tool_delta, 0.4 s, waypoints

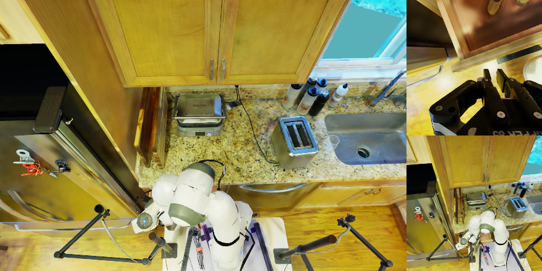R -272 1437 297, -6 97 23, 93 13 -34, 12. Camera 1414, 0 86 51, 100 0 0

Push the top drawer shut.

R481494525506499494499
